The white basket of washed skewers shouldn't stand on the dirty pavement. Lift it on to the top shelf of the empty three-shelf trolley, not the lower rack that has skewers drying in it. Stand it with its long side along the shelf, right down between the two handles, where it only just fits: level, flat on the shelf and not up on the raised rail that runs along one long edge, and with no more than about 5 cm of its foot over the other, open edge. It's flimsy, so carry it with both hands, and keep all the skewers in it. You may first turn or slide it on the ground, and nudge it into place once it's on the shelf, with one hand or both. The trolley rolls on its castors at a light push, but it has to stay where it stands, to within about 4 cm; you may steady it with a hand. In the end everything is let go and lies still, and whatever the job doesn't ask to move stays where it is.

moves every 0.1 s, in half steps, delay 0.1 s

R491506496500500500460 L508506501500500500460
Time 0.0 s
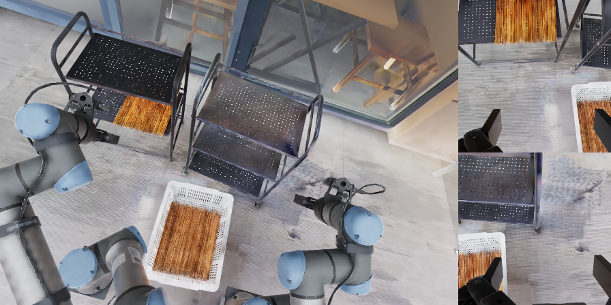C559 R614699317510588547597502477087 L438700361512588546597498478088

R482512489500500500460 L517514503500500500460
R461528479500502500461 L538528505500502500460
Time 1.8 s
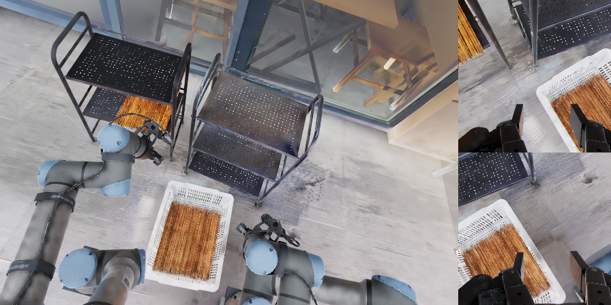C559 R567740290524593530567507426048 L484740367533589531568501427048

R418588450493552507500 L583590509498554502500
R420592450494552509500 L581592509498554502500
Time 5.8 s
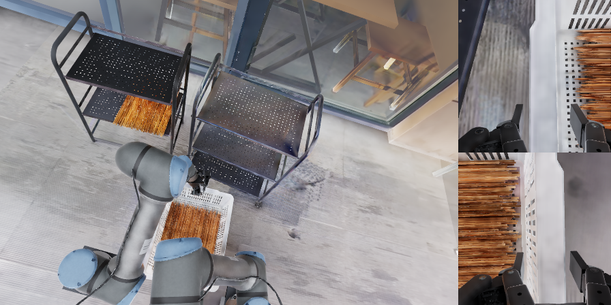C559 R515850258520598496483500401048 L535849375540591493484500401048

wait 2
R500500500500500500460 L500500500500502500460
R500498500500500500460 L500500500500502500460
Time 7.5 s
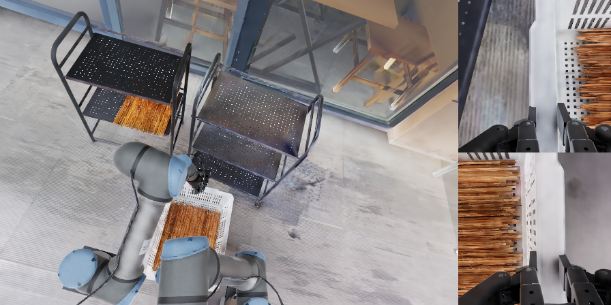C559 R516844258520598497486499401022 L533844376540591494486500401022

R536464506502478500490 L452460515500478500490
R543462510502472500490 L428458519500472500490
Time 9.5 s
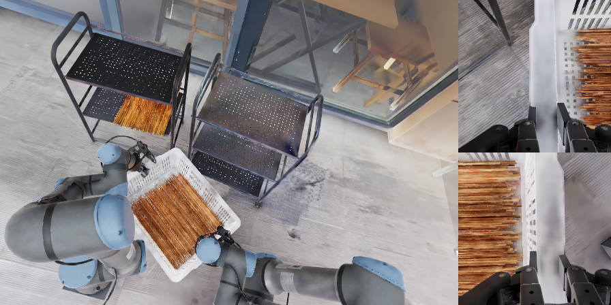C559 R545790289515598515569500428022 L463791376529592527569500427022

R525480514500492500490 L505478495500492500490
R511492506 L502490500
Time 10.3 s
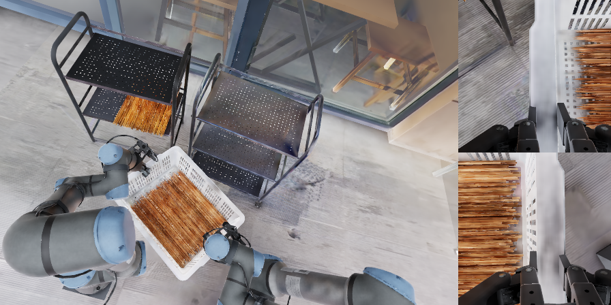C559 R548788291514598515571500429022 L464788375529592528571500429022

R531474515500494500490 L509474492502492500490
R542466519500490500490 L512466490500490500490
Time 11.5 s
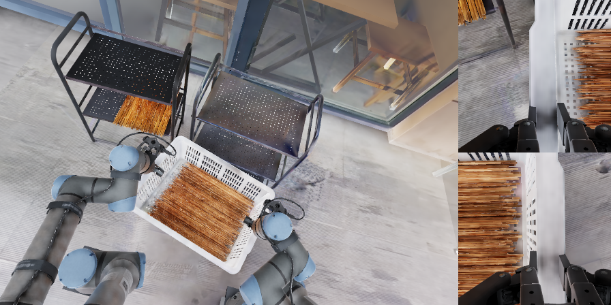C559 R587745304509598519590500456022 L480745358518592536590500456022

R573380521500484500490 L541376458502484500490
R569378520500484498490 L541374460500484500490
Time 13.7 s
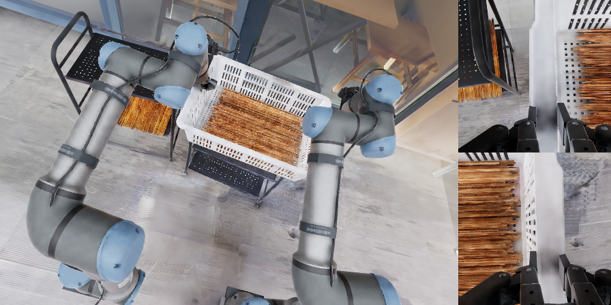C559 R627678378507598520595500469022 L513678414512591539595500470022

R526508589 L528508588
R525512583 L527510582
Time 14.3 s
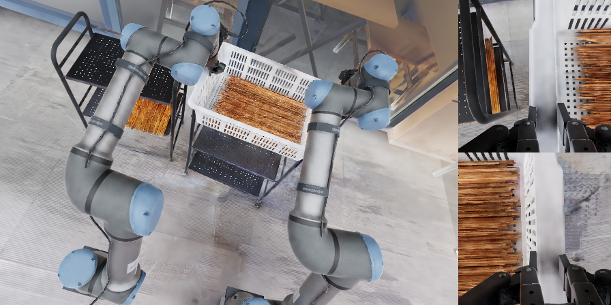C559 R634682397507598519595500469022 L519682434512591539595500470022

R511530539 L513530538
R508532531 L510532531
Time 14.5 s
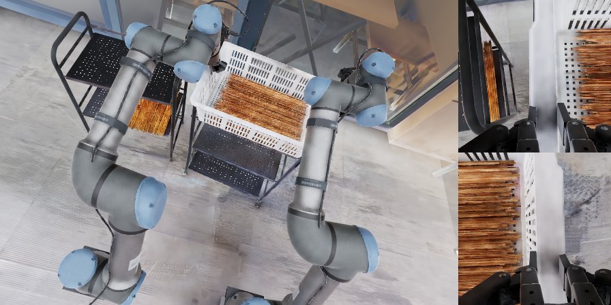C559 R634684400507598519595500469022 L520684437512591539595500470022

R503530518 L508530519
R502530510 L504530511
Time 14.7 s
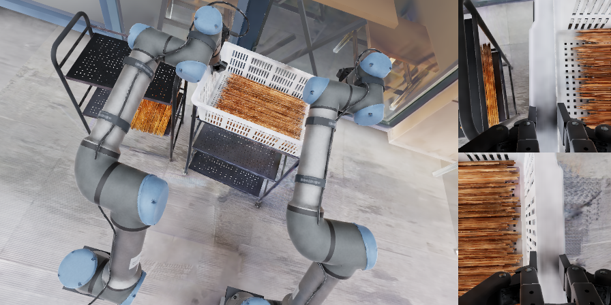C559 R635688402507598519595500469022 L521687439512591539595500470022

R501522504 L503524504
R500512502 L502518502
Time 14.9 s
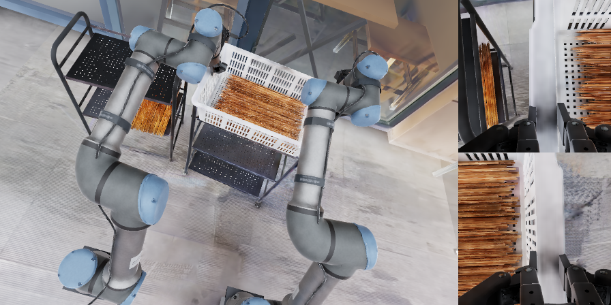C559 R635690403507598519595499469022 L521689440512592538595500470022

L500506500
hold
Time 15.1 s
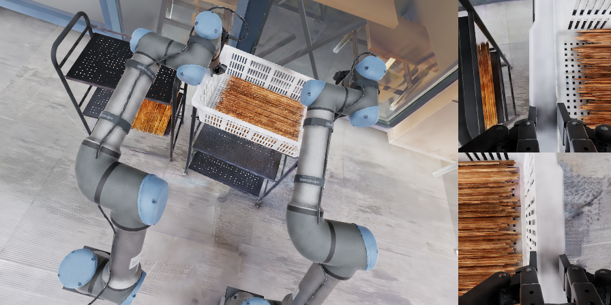C559 R635690403507598519595499469022 L521690440512592538595500470022

hold
hold
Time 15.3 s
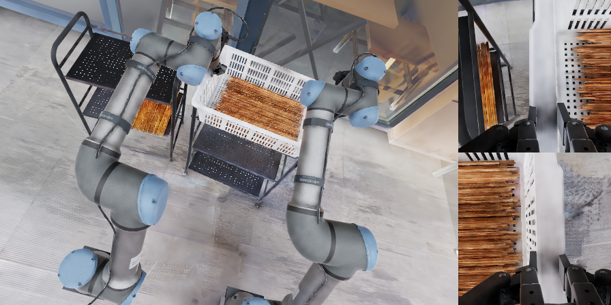C559 R635690403507598519595500469022 L521690440512591538595500469022

hold
hold
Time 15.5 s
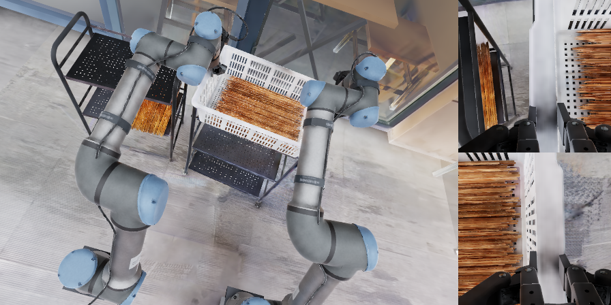C559 R635690403507598519595500469022 L521690440512591539595500469022

hold
hold
R500500500500498500514 L502500500500500500514
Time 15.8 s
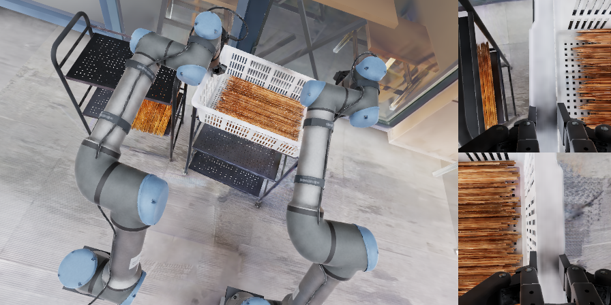C559 R635690403507598519595500469022 L521690440512591539595500469022

R500500500500498500514 L502500500500500500514
R500500500500498500514 L502498500500500500514
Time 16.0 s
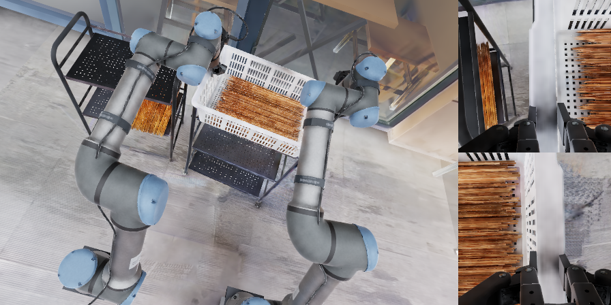C559 R635690403506598520595500470028 L521690440512591539595500469027

R500500500500500500509 L500498500500500500509
hold
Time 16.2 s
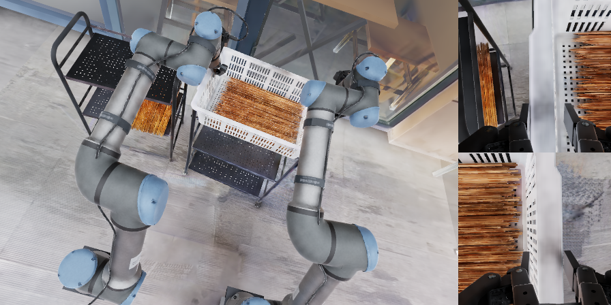C559 R635690403506598520595500470036 L521689440512591539595500469036

hold
R499492496500500500512 L497494494500498500512
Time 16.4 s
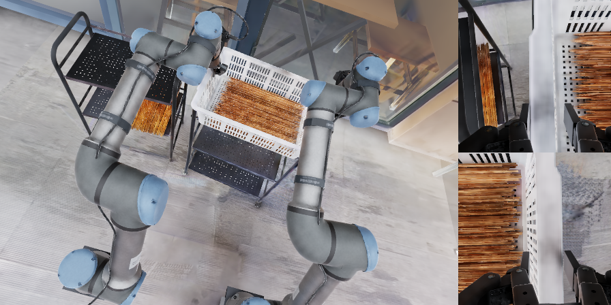C559 R635690403506598520595500470037 L521689440512591539595500469036

R496484491500500500512 L496484491500498500512
R494462479500500500511 L492462479500500500512
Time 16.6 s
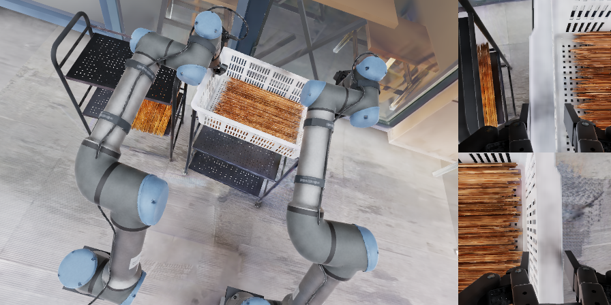C559 R635689402506598520595500470048 L521689439512591539595500470046

R491446471 L493446471
R482432448 L484432446
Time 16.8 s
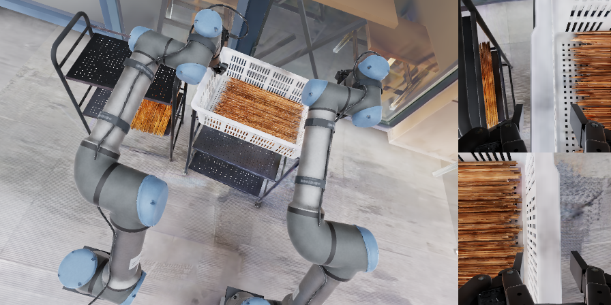C559 R634684400506598520595500470048 L520684436512591538595500469048

R475430429 L476430427
R468436404 L468434404
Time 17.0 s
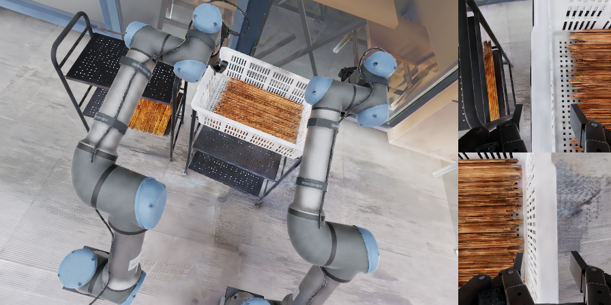C559 R632678394506598520595500470048 L518678431512591539595500469048

R466444394 L466444394
R466456392 L466454394
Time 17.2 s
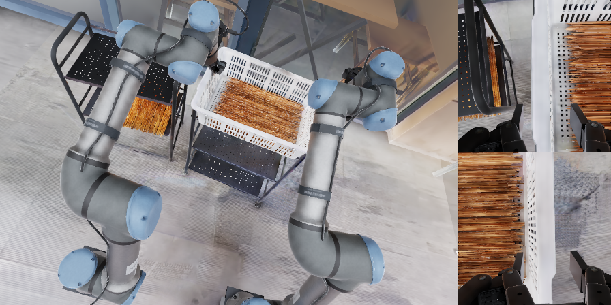C559 R629673385506598520595500470048 L515673421512591539595500469048

R467460400 L467460400
R475470419 L475468419
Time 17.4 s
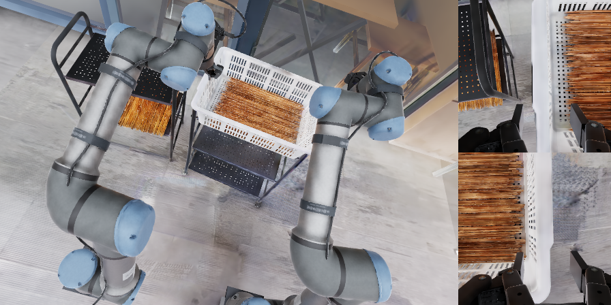C559 R626668373506598520595500470048 L512668410512591539595500469048

R477474433 L479474433
R486482456 L485482454
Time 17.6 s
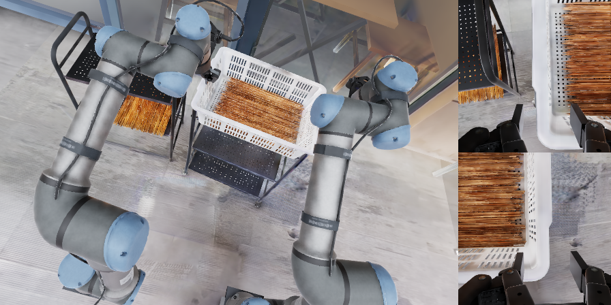C559 R624666368506598520595500470048 L510666405512591539595500469048

R488488468 L488488466
R495496485 L495494483
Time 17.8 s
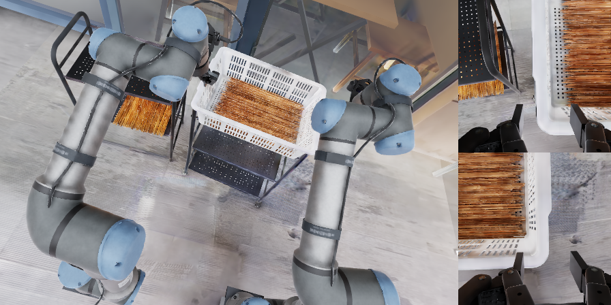C559 R623665366506598520595500470048 L509665402512591539595500469048

R497500492 L497496492
hold
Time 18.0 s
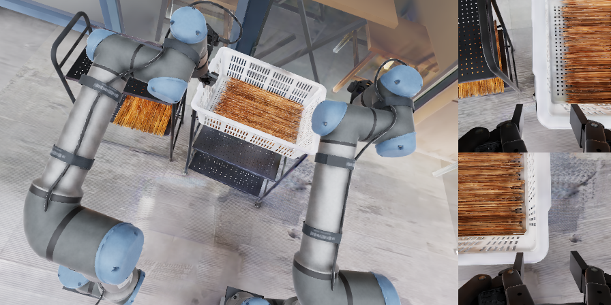C559 R623665365506598520595500470048 L509665401512591539595500469048

hold
hold
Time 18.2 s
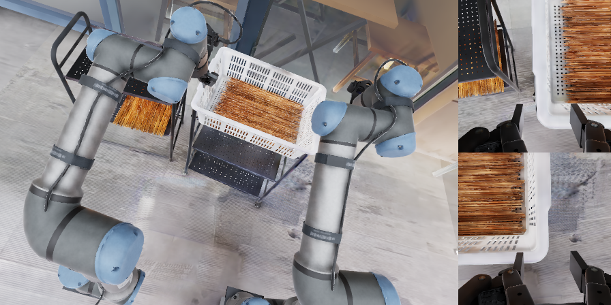C559 R623665365506598520595500470048 L509665401512591539595500469048

hold
hold
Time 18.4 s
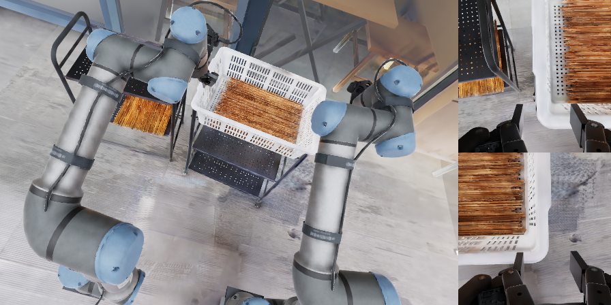C559 R623665365506598520595500470048 L509665401512591539595500469048

hold
hold
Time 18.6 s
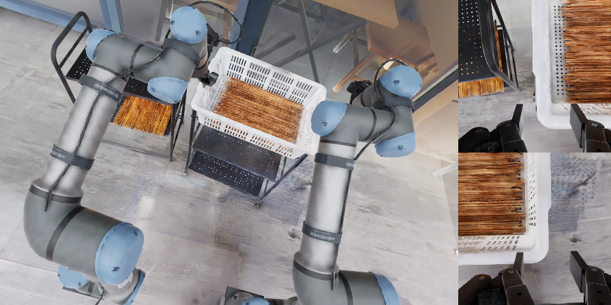C559 R623665365506598520595500470048 L509665401512591539595500469048

hold
hold
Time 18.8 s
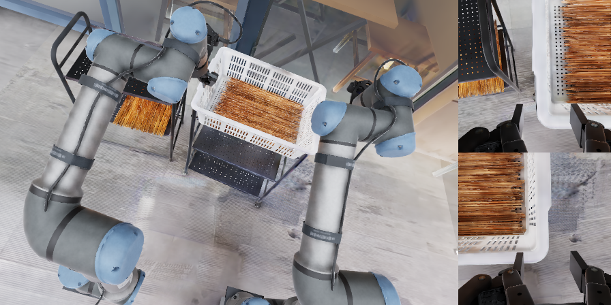C559 R623665365506598520595500470048 L509665401512591539595500469048

hold
hold
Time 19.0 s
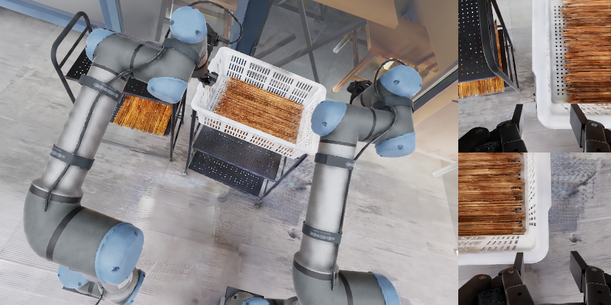C559 R623665365506598520595500470048 L509665401512591539595500469048

hold
hold
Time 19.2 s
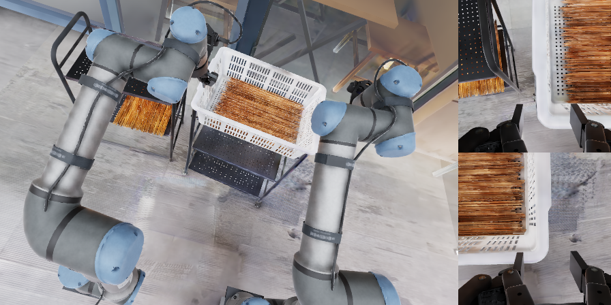C559 R623665365506598520595500470048 L509665401512591539595500469048

done
